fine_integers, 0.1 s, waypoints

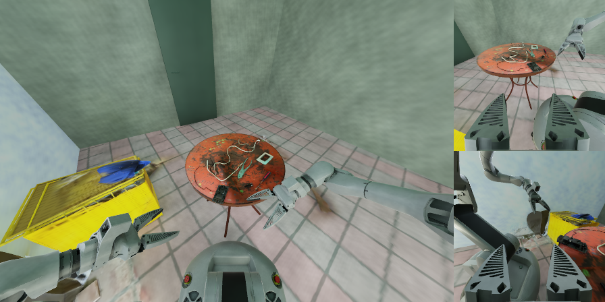R 308 -99 77, -34 85 -39, 93 37 0, 119. L 270 265 83, 60 -55 -58, -68 -74 0, 119. Base. Camera 52 26 624, 78 0 -63, 0 -100 0
30846,-9851,7725,-11548,-17050,-7634,11926,26987,26465,8250,23546,-9125,12185,11901,0,0,0

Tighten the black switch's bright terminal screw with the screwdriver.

30854,-9828,7659,-11552,-17004,-7627,11906,27087,26474,8174,23614,-9136,12192,11901,809,-1267,165
